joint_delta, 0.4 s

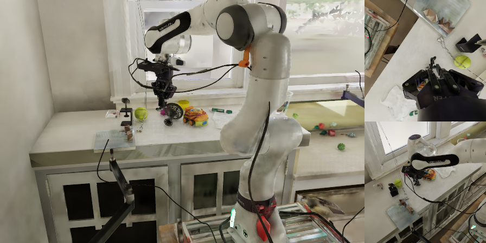R joints 0 -4 21 -117 8 113 73, 490 211 113, -6 8 -99, 82 57 0, 20. Camera -773 439 523, 91 -23 -36, -24 -97 0

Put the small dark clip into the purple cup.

R505542514582378496367480
